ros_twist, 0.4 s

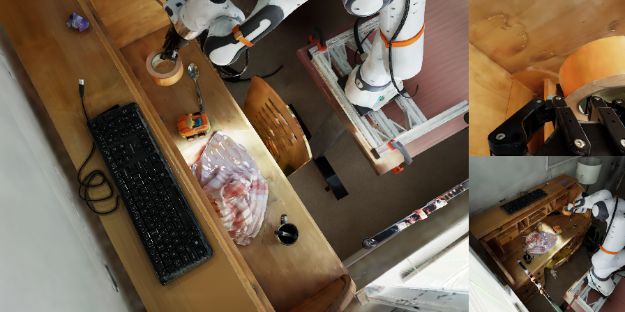R 626 -381 220, 48 -25 -84, 48 88 2, 26. Camera 759 337 1335, -15 -25 -96, -88 47 1

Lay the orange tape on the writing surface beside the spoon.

twist: {linear: {x: 0.003, y: -0.006, z: -0.137}, angular: {x: 0.00, y: -0.01, z: -0.02}}
gripper: {position: 0.000}
